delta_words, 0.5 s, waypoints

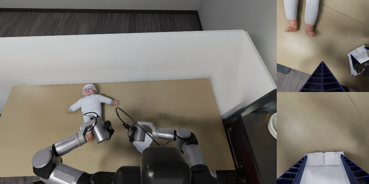R -37 1216 271, -25 96 16, 56 0 83, 79. L -221 1044 226, -7 99 15, 90 0 43, 0. Camera 1257, 0 88 48, 100 0 0

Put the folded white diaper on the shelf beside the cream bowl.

R right 12 down 22 near 8 ccw 1 close 42 L right 0 tipaway 0
